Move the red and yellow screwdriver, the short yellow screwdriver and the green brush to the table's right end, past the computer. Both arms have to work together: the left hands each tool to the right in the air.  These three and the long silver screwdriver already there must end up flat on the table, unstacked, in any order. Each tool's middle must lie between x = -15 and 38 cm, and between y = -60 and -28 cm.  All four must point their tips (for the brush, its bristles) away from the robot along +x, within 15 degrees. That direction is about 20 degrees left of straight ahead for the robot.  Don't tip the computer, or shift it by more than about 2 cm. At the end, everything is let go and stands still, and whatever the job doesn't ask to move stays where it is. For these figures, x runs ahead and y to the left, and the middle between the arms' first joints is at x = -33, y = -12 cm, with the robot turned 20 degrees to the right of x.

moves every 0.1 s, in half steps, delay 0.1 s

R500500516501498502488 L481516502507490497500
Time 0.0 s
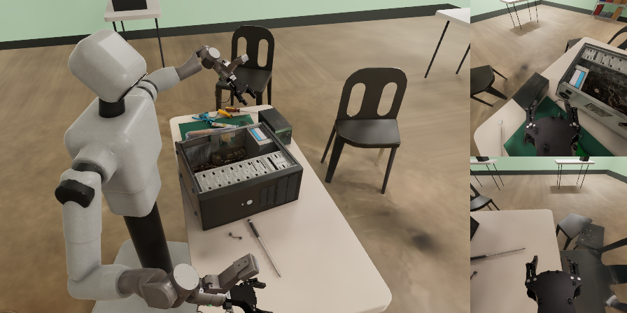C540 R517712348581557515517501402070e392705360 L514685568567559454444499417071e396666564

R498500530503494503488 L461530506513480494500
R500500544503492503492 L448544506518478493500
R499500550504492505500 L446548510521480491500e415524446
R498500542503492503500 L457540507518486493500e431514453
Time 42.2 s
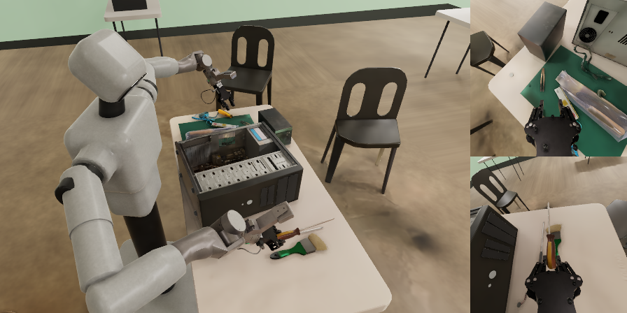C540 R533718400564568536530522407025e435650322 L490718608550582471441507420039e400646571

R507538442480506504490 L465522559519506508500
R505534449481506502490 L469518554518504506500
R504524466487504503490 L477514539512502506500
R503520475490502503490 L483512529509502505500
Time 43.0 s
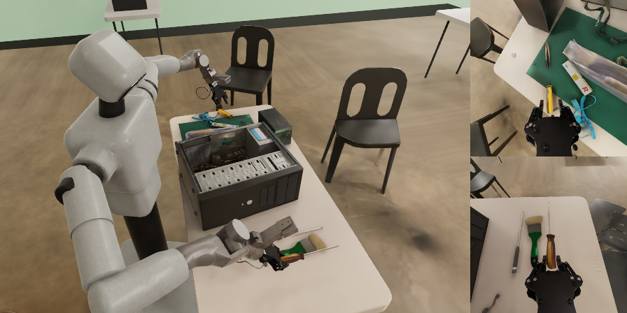C540 R535727386563575521525506403025e436650323 L481724624542590485435518426039e404645571

R500514490 L493504513
R500512490497502503490 L492504512504500502500
R500512490497502503490 L493504511504500502500
R500512490496502501490 L493504511504502502500
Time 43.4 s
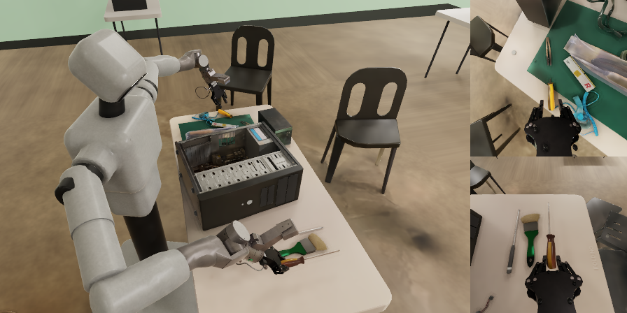C540 R535729383563576517524502403025e436650323 L480725627541590487434520427039e404645571

R500512490 L492504512
R499510493 L495502507
R499506496
R499504498
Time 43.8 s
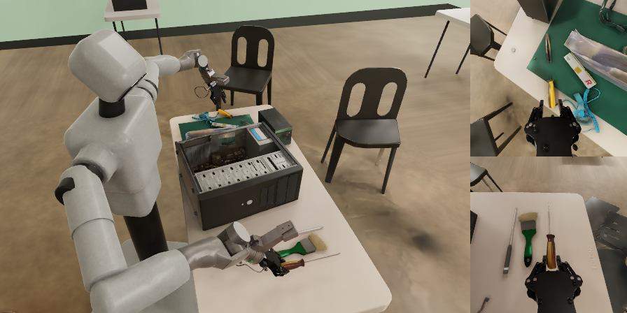C540 R535730382563576516523501403025e437651323 L478726628540591488434520428039e405645572

hold
hold
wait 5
R502516499 L512524496499496506500
R500532497 L524548491495492509500
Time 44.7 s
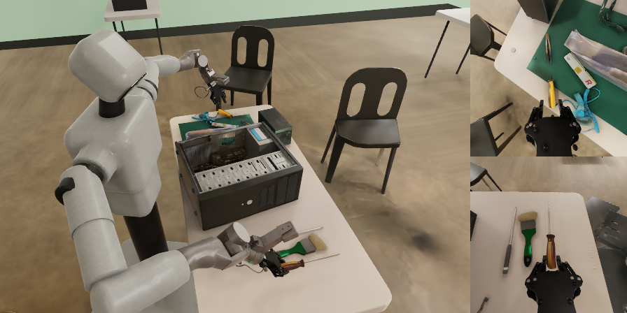C540 R535731382563576516523501403025e437651323 L479726628540591488434520428039e406645572

R496540498 L522556490496494508500
R497536500 L513554497501498507500
R500528500 L507546497
R500524500 L503538500502500506500
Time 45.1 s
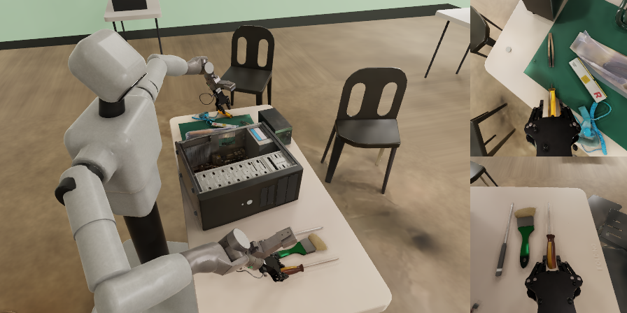C540 R535737382563576515523501403025e438653324 L484735626539591487437516424039e415643572

R500514500498500501521 L495526504502500506482
R498506501498500501521 L491516502502502506482
R500500500500500500518 L488510504502502506468
L491506505501502504477e529494494
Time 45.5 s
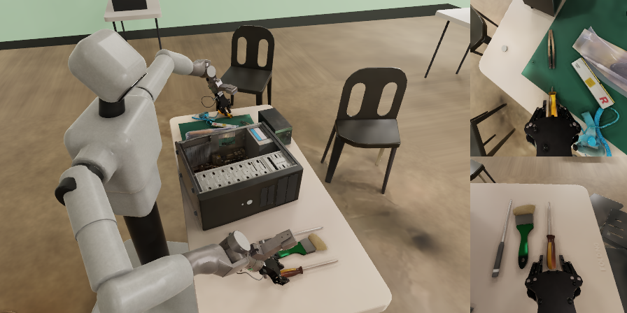C540 R535740382563576515523500403043e438654325 L486740626538592488437516424019e424639572

L494504505500502503487e522496495
L487506506501502504487
L490504503500500503487
R499474498 L494478502
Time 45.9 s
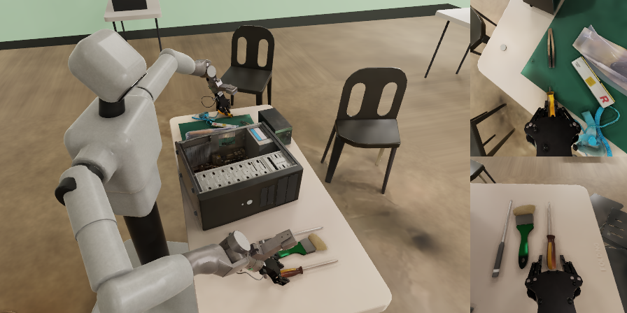C540 R535740382563576515523500403045e438654325 L486740626537592488436516424014e427639571

R499450498 L497454500
R504430502 L519430498501498492490e395544508
R504430502 L530418499503496487490e407536503
R504456502 L522426505503496487490e433518500
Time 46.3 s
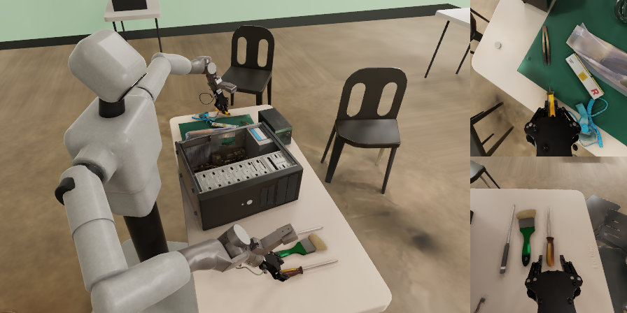C540 R534731381562577515523500403045e437651323 L483736625532594486434511426014e418643572

R504480502 L509438518505496491490e459502500
L503462513502496493490
L497488503
L496498498
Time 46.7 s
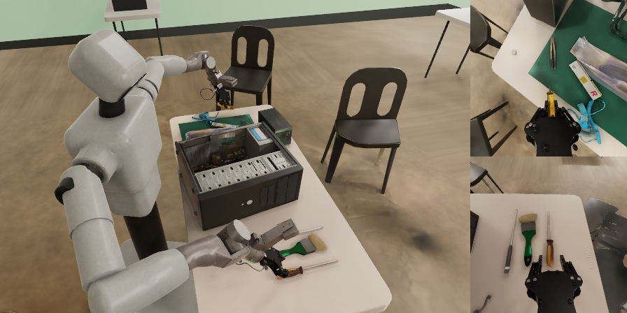C540 R535728381563576515523500403045e436650323 L485728626537592488437516424014e411645572

L497498500
L497498500
L497498500
hold
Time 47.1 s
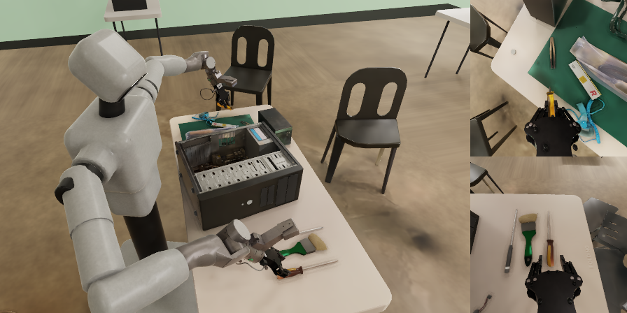C540 R535727382563576515523500403045e436650323 L485728626537592488436515424014e411645572

hold
hold
hold
hold
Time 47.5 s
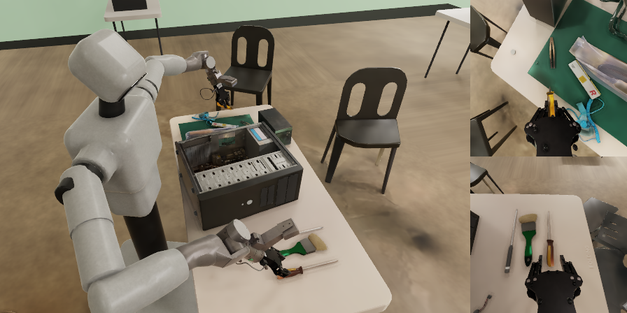C540 R535727382563576515523500403045e436649323 L485728626537592488436515424014e411644572

R499488514506498501500 L523482487491496495490
R498474530512496498500 L544466472483494488490
R500472528513496497500 L544468478486494489490
R497464547519496498500 L544462462479492486490
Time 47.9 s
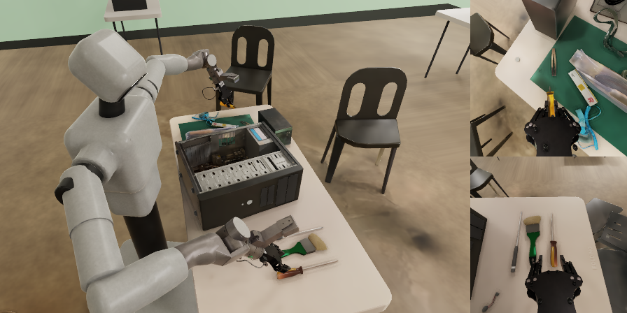C540 R535724385563575520525505403045e436649322 L490724623542589482439513422014e413644572

R494452569527494496500 L550450441472490484490
R493440590532490495500 L554438423469492481490
R491440590532490495500 L549434414468492480490
R490440596533490494500 L541432410466494481490
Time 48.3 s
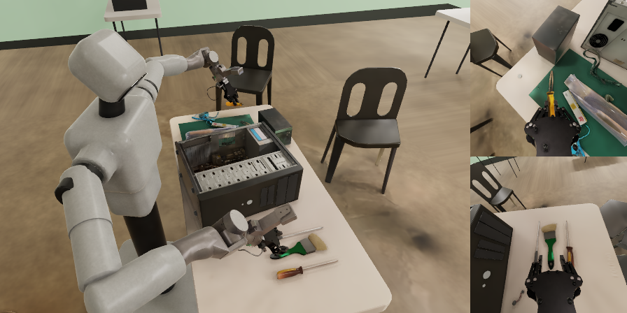C540 R534714399563568536529522407045e435649322 L500714610552579468445503416014e410646572

R487440598535488495500 L535430407468496482490e459508494
R485442599533488496500 L530430406469498484490e459504494
R486440597532490495500 L521438406470498488490
R483440599532488495500 L518438408470498488490
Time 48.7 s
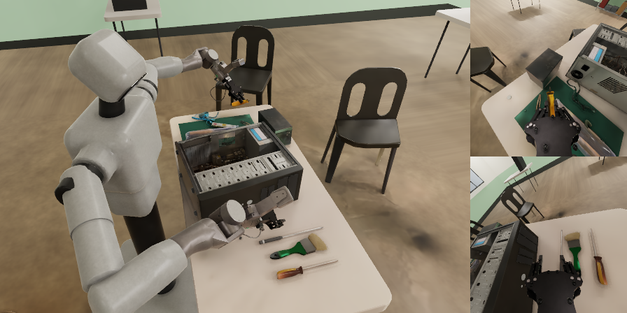C540 R532702417563555555536542417045e437650323 L507700591562563453448489416014e402648571

R481442598533488496500 L518434405470500488490
R482440595532488498500 L518432405470502491490
R479442594530488496500 L517432404471504493490e481500495
R480440593530488496500 L516432405471504493490e483498495
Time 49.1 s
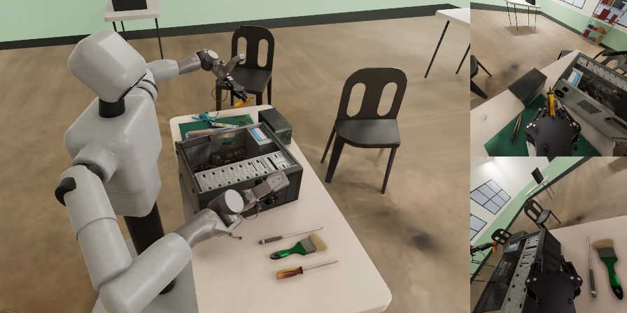C540 R529689436560539570544558431045e441653326 L510686572565547441446473420014e397652569

R478442593532488498500 L510440404472504497490
R478440590532488498500 L508440406470506498490
R478442587532488498500 L509434403469508497490
R478440584532490498500 L509436403469508500490
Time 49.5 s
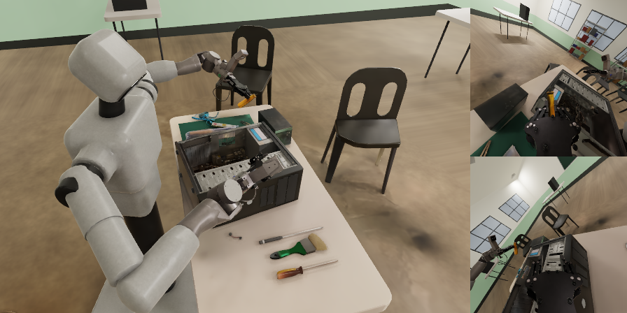C540 R525678452555523580549569447045e445656331 L513675556565533431444460428014e394652568

R478442584531490500500 L509436403468508502490
R474440585533488499500 L507436401470510504490
R476438584533490499500 L506438403470510504490
R474440583533490499500 L505436401468512505490
